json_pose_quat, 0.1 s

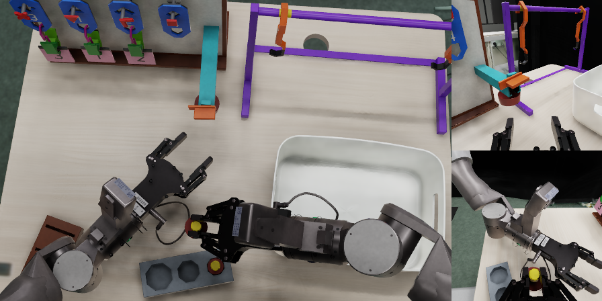R 245 58 168, 10 90 -43, 100 -9 5, 15. L 379 81 93, 77 -64 -2, -64 -77 -1, 53. Camera 124 9 975, 28 2 -96, 7 -100 0
{"right": {"position": [0.245, 0.058, 0.168], "rotation": [0.345, -0.614, -0.581, -0.407], "gripper": 0.015}, "left": {"position": [0.379, 0.081, 0.093], "rotation": [0.234, 0.670, -0.248, 0.660], "gripper": 0.053}}

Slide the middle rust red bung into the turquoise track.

{"right": {"position": [0.278, 0.048, 0.180], "rotation": [0.349, -0.624, -0.579, -0.391], "gripper": 0.000}, "left": {"position": [0.365, 0.083, 0.092], "rotation": [0.246, 0.668, -0.259, 0.652], "gripper": 0.054}}
